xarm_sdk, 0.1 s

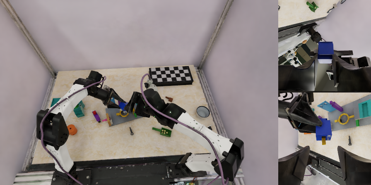R 257 -33 274, 63 51 -58, 7 -78 -62, 70. L 311 25 233, -14 -83 -54, 61 -50 61, 33. Camera -131 -43 983, 56 -3 -83, -6 -100 0
right.set_servo_cartesian([257.3, -32.7, 274.1, -133.0, -32.1, -24.6])
right.set_gripper_position(661)
left.set_servo_cartesian([311.2, 24.9, 232.5, 131.5, 34.9, 17.6])
left.set_gripper_position(316)

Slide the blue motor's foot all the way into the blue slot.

right.set_servo_cartesian([257.5, -33.0, 274.0, -133.0, -32.1, -24.7])
right.set_gripper_position(663)
left.set_servo_cartesian([311.4, 14.9, 248.3, 126.9, 34.6, 13.4])
left.set_gripper_position(0)
